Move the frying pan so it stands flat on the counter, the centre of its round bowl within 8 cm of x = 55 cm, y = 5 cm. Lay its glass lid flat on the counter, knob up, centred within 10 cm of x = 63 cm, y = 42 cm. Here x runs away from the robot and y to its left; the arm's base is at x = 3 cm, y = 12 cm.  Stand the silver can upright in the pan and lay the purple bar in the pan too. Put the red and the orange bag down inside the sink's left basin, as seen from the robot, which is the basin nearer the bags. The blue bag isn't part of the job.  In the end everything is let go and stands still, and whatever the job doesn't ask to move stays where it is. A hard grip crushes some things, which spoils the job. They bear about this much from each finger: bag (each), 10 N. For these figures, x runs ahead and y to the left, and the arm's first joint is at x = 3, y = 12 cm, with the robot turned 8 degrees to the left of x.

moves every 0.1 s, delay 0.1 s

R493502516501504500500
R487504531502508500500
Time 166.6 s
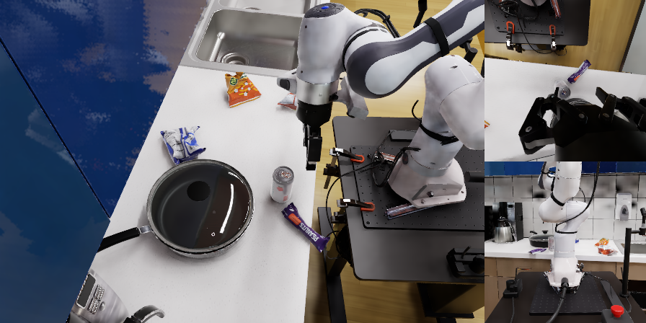C553 R540678383503597477495477403087e649571409

R477506554503513500500
R470508571505517500500
R464509580505520500500
R462510583506521499500
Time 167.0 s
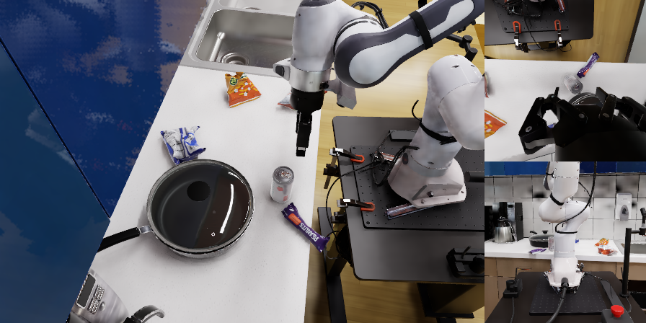C553 R535680397500598478484478404087e646570408

R461510583506522498500
R460511583506522498500
R459511583506522498500
R459511584506521497500
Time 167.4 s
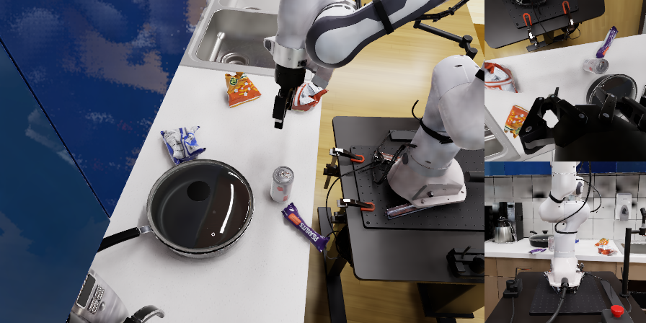C553 R526682421496598483464482408087e635568409

R459512584506521497500
R459512585506521496500
R459512586506522496500
R459512586506522496500
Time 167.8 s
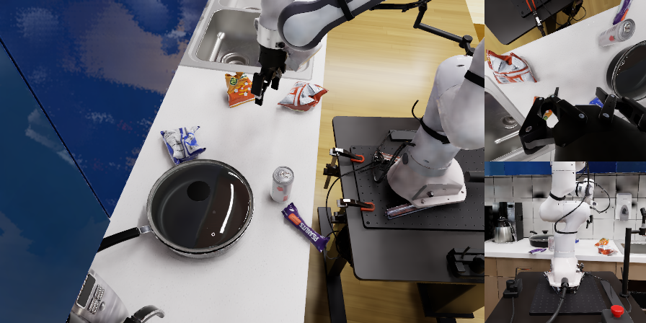C553 R516685445494599488445487417087e620569412

R458513587506522496500
R458513587506522495500
R458513587506522495500
R459513586505522494500
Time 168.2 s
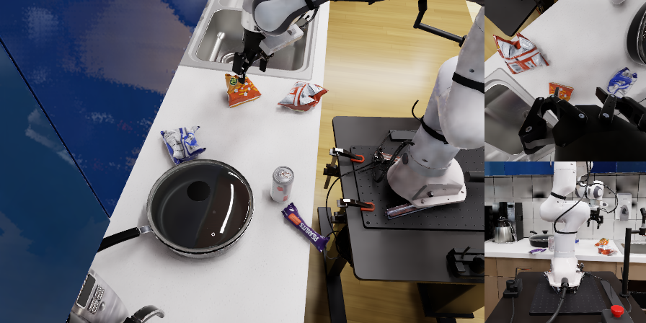C553 R506687469494600494429492430087e603573418

R461512581504521494500
R463511577503520494500
R468509562501516495500
R473508549501513496500
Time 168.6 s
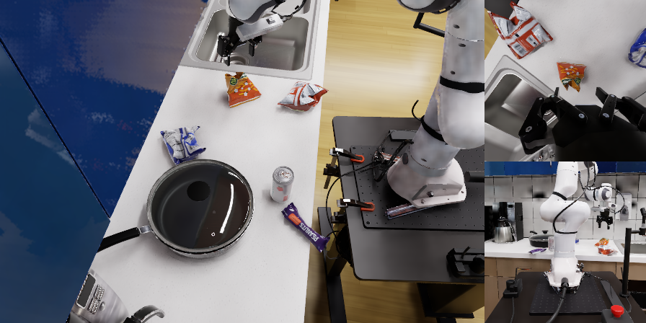C553 R496690493497600500416498445087e588581425

R480505530500509497500
R487502516499506498500
R492499506499504498500
R496498501499503499500
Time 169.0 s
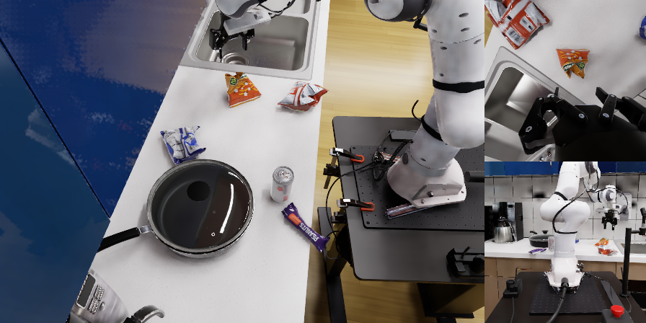C553 R491693502499600501412500452087e580588429

R498497500
R500498499
hold
hold
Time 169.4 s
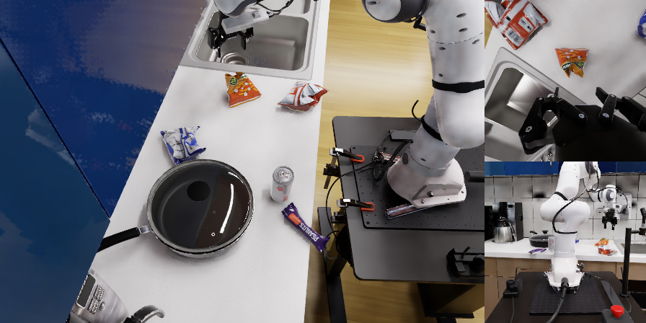C553 R491692503500600501412500453087e579589430

hold
hold
hold
hold
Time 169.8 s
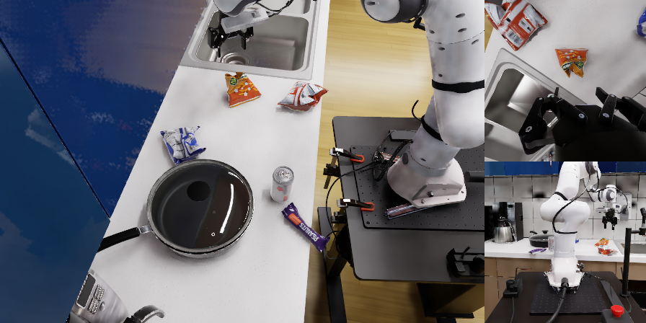C553 R491692503500600500411500454087e579589430

R506511489500501500500
R512523479500502500500
R517535471500504500500
R520541467501504501500
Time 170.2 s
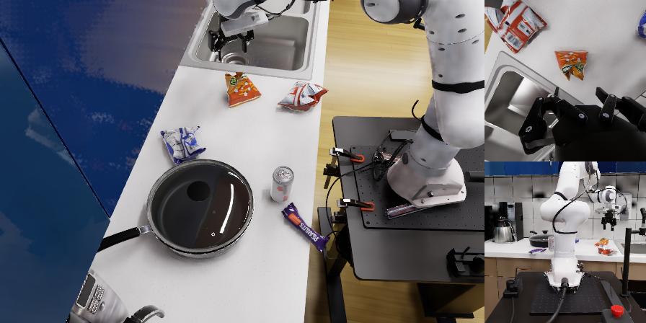C553 R492695500502600500411501455087e578589429

R518541473501503502500
R515538480
R511531488
R507527494
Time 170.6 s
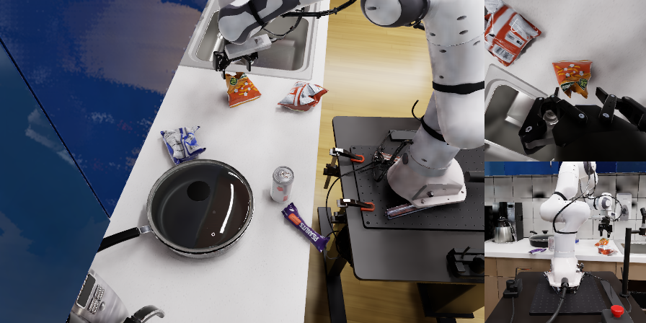C553 R495708493503600500409502458087e577589427

R503524497
R501522497
R500515497
R499509497
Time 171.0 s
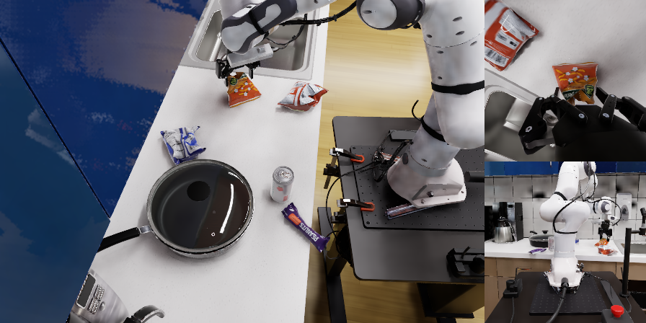C553 R497715493503600500409502460087e576591427

R499504497
R499501497500498502500
R499501496500498502500
R499501496500498502500
R499501497500498502500
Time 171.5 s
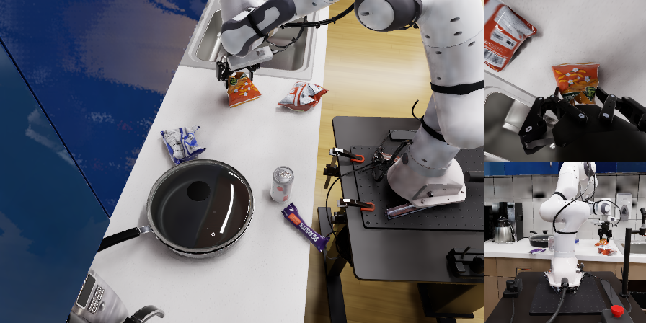C553 R496717493503600500409502459087e575591428

R501500498
R503499499
R503498500
R503497500
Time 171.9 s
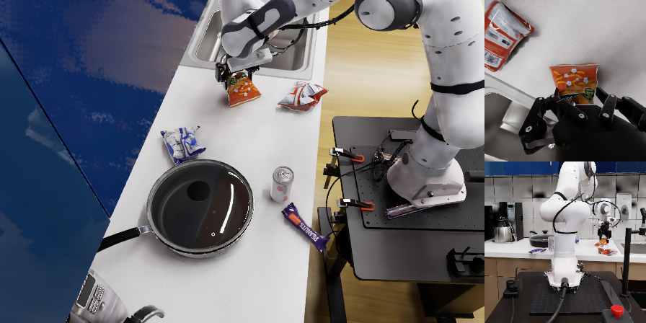C553 R496718492501600500409501459087e575591428

R502496499
R501497498
R500498498
hold
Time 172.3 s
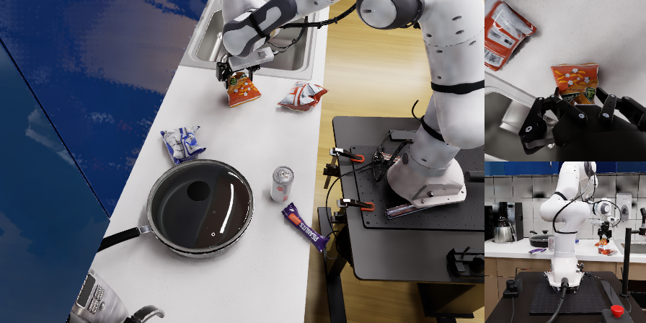C553 R496717492501600500409501458087e576591428

hold
hold
hold
R500501501501500500463
R500501501501500500463
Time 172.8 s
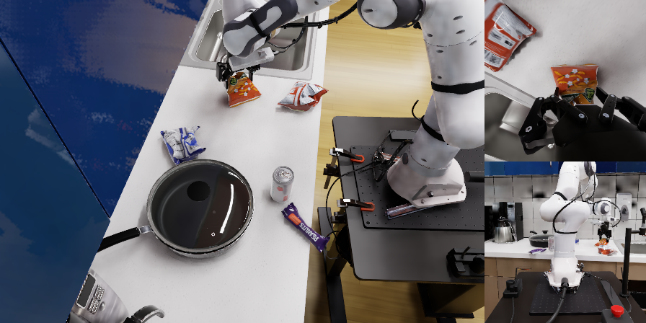C553 R496717492501600500409500458086e576590428

R500501501501500500466
R500500501501500500476
R500500501501500500485
R500500501500500500494
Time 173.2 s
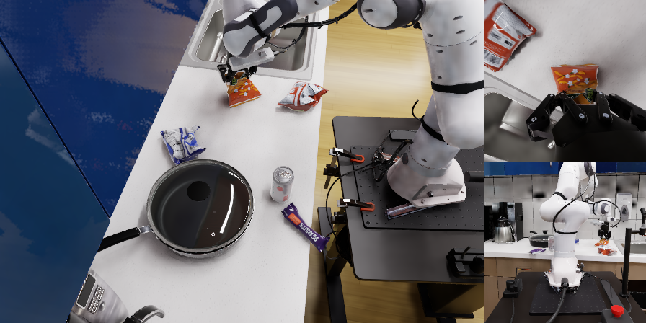C553 R496717492500600500409500458053e576590428

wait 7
R500490500
R500479500
R501465502
R502452503
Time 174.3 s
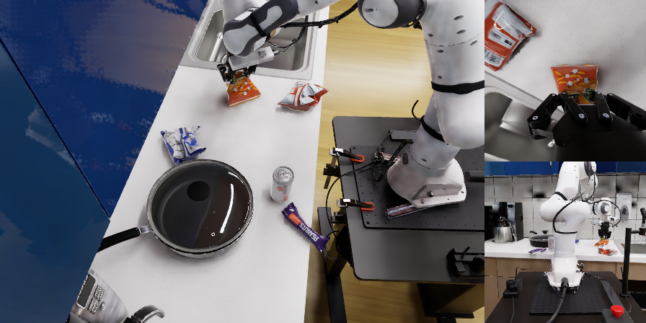C553 R496715492500600500409500458050e577590428

R504446506
R504444509
R503460507
R503476504
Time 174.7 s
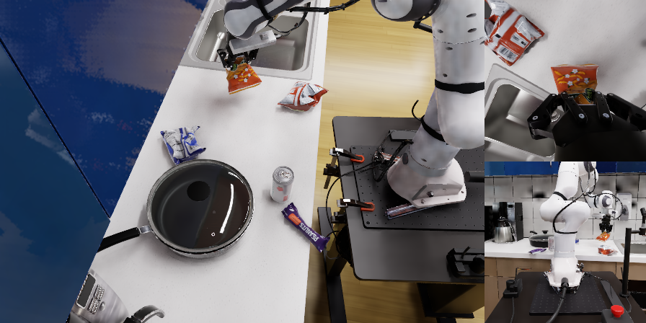C553 R497701494499600500409499458050e582586426

R502490502
R501498501
hold
hold
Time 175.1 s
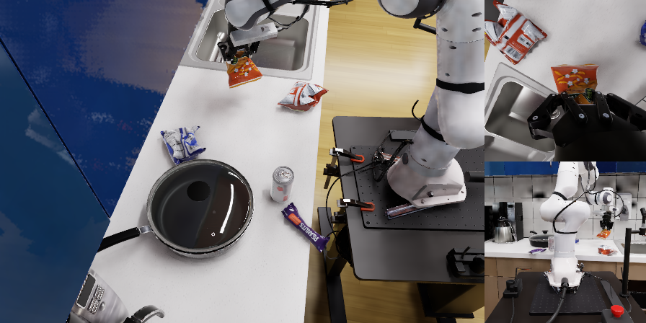C553 R497697495498600500409499458050e584584426

R499499502
R498499502
R498499502
R498501502
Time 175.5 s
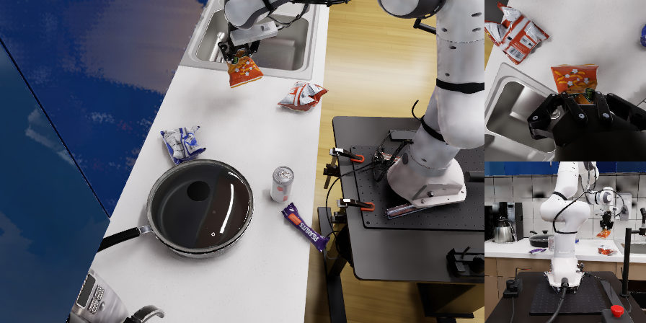C553 R497697495500600500410500457050e584584426

R498501501
R499502501
hold
R503490507
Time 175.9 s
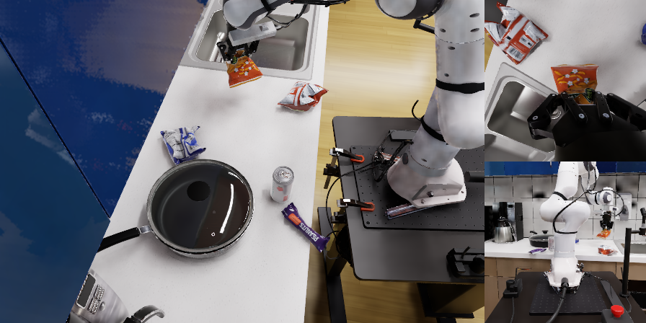C553 R497697495501600500409501458050e583585426

R506478514501500500500
R515487534502500501500
R523499550503500502500
R531514563502499503500
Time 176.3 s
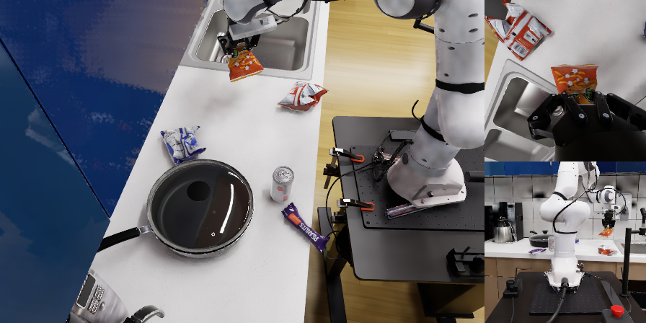C553 R499694501501600502409502459050e583585427

R533525571503498503500
R529531575503497504500
R525533574503497505500
R521533574503496505500
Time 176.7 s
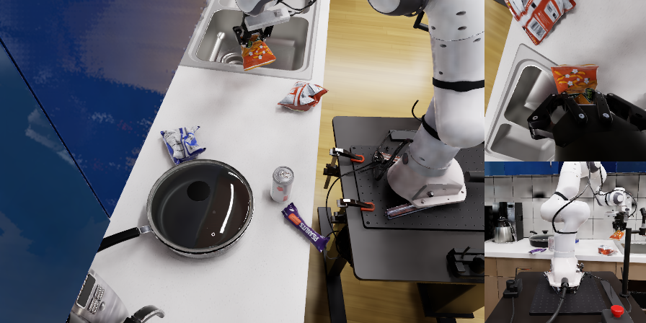C553 R511699521502600505408503461050e582588434

R520532574504496505500
R520531575504496506500
R520531575504497506500
R520531576504497506500
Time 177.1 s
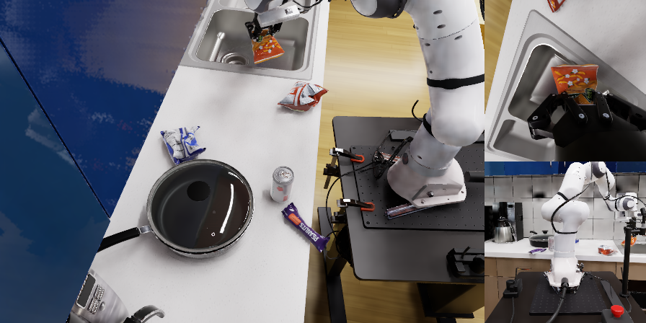C553 R520708542500600508408504460050e580596444

R520532577504497506500
R519532577504497507500
R518533578504496507500
R517537575504496507500
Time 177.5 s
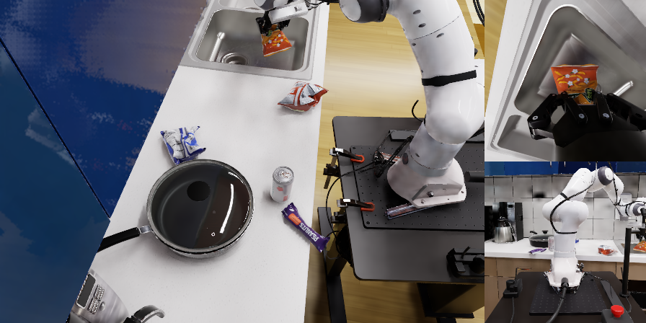C553 R530717563499599512408504461050e580607456

R515541573504497507500
R507551554503497506500
R500560537502497506500
R494556521501497505500
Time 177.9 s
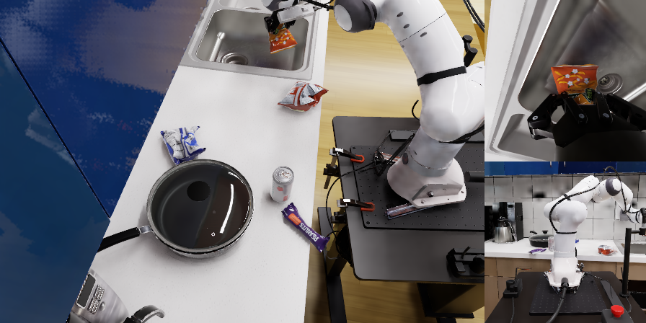C553 R537728580498599514408504460050e582622467

R490549514502497505500
R490534511502498505500
R492522510502498506500
R494510510501499506526
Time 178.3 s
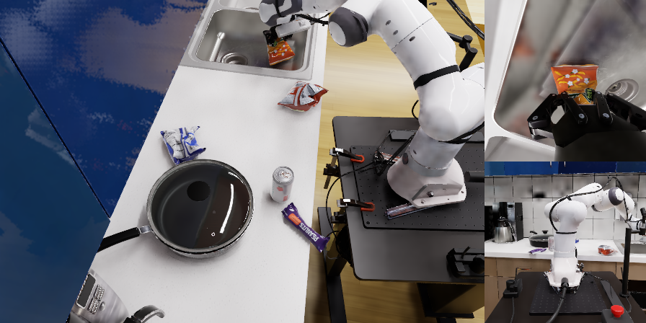C553 R536744582498599515409504459050e581634471

R496503510501499506526
R497500509501499506524
R498499507500499506514
R498500505500499506506
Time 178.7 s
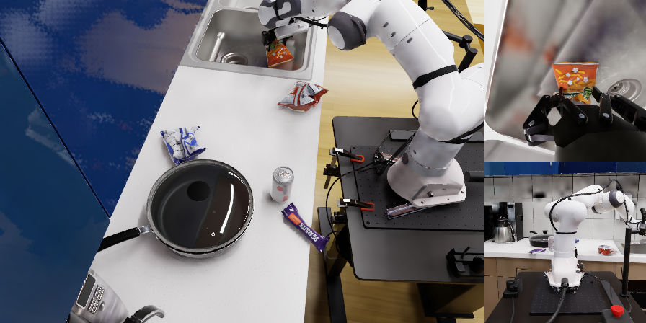C553 R535745583498599515409504458074e581637472

R499501504500499506500
R500501504500499505500
R501501503501499503500
hold
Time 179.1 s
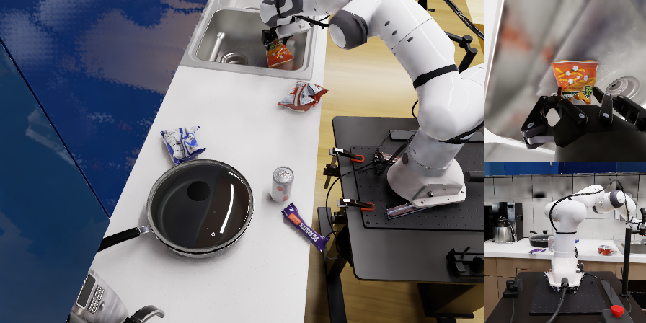C553 R535745584493599515409500458077e583637473

hold
R498501497
R499501497
R501501498
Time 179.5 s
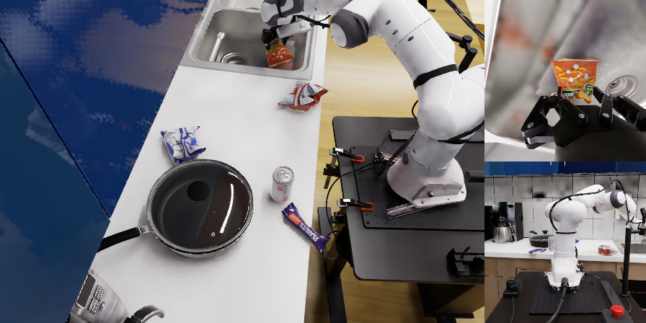C553 R535745585492598516410499457077e583637473

R502500498
R502500499
R502499499
R502498499
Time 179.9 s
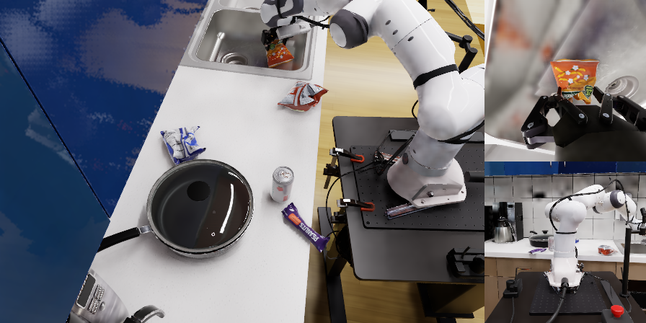C553 R535746584492598516410499457077e583637473

R502498500
R502498500
R502498500
R502498500
R501498499
R500498499
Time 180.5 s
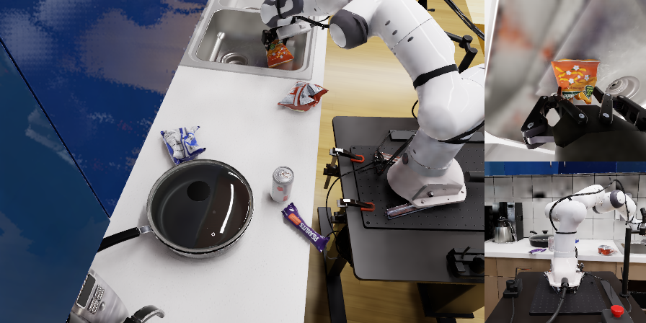C553 R535746585492598516410500457077e583637473

R500499498
hold
hold
hold
hold
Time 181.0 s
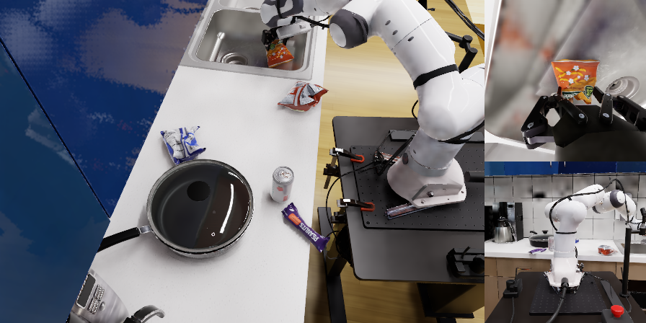C553 R535745584493598516410500457077e583636473

R501480498
R501461497
R502439494
R503425489
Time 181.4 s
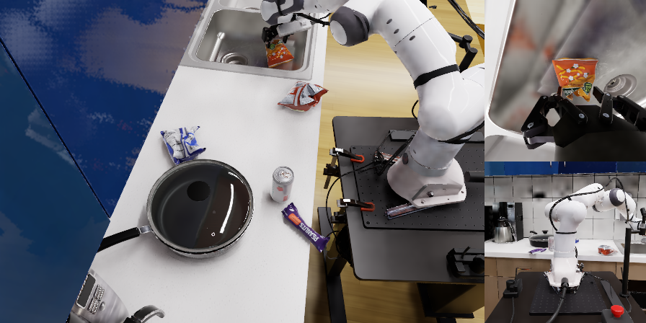C553 R535740585492598517409500458077e583633472

R506424475497497499500
R508428463496494499500
R510444449496481497500
R512457440496469496500
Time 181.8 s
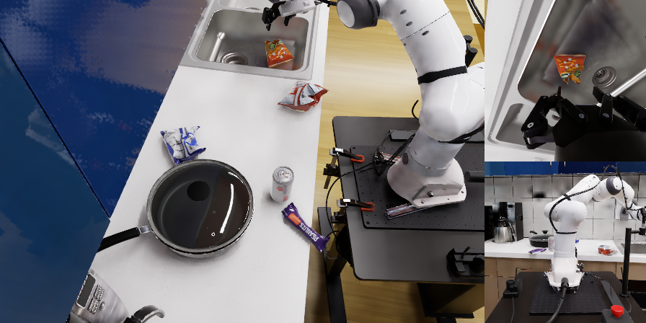C553 R534718582490598517410499455077e584617466

R513471429496461495500
R511479421496456495500
R510483417497455496500
R509483417498454496500
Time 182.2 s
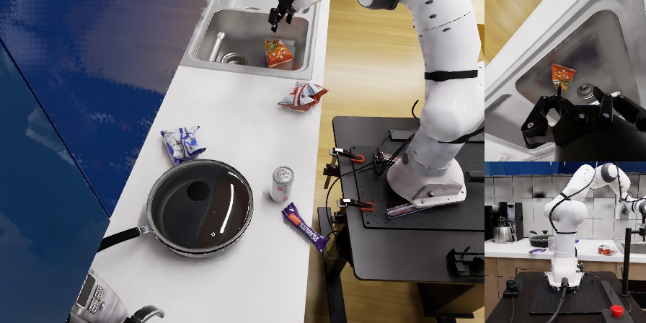C553 R537709564489599509431499427077e589600457

R508481419500453497500
R508480422501453497500
R508479424502453497500
R509479427503454497500
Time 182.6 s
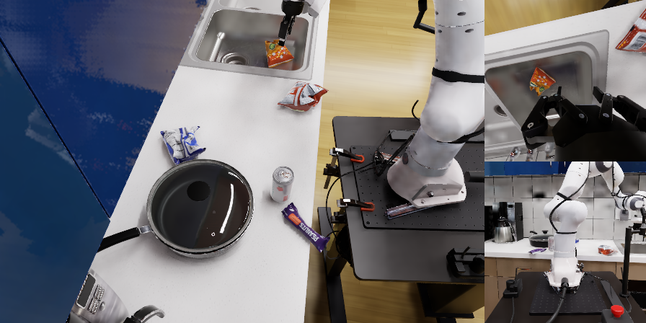C553 R539706539490600500470497405077e596587446

R508478429504454498500
R508478431504454498500
R507477432505454498500
R507477434505454498500
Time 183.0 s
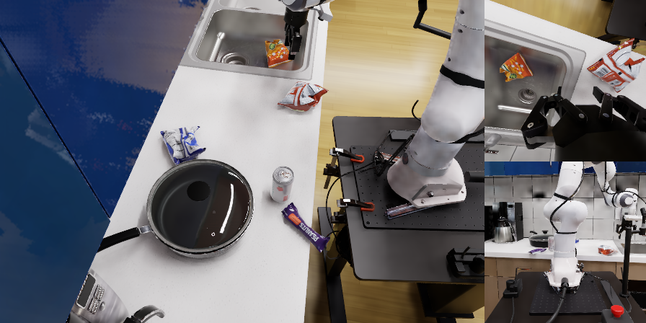C553 R541702515494600495515496401077e604577434

R506476434505454499500
R506476435506454499500
R506475437506455499500
R505475437506455500500
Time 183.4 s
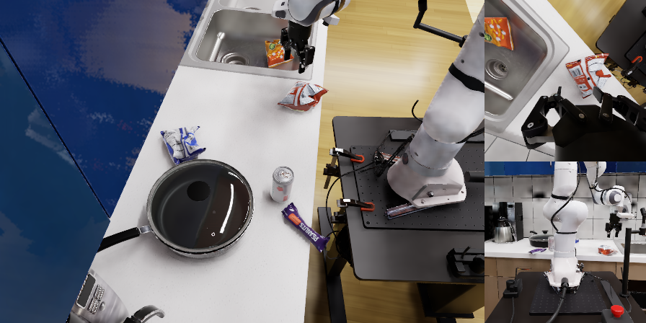C553 R543699493498600495557497418077e613571422

R504476448506461500500
R503477459506467500500
R502480480505478500500
R499483496504487501500
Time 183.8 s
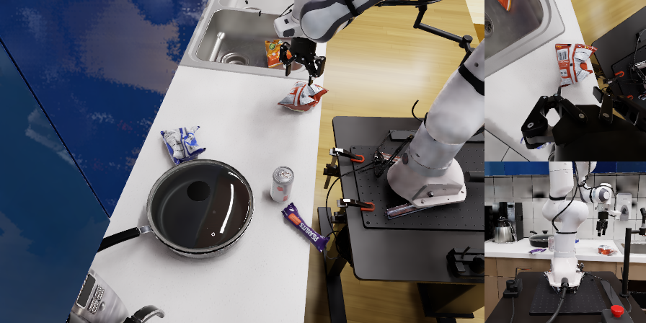C553 R544695474500600497583498444077e622568412

R497486507503494500500
R495488512503496500500
R494489514503497500500
R493489514503498500500
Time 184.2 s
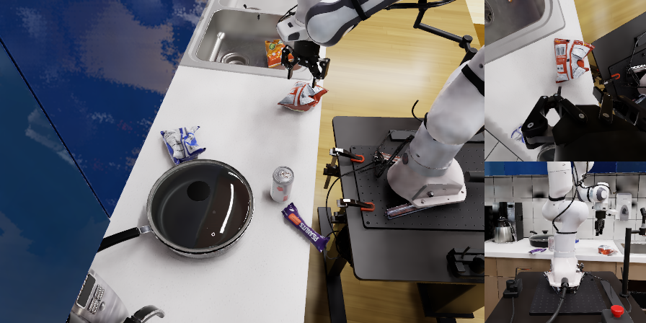C553 R546694471500600497587499450077e626568409

R493489513
R494491511
R497494507
R498498503
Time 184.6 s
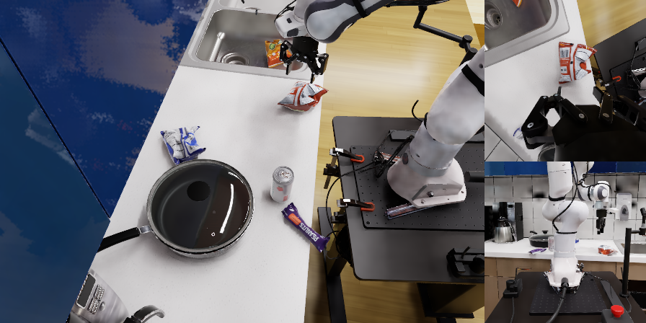C553 R544692474499600500587501451077e626568409

hold
R500503499
R500503499
R500503500
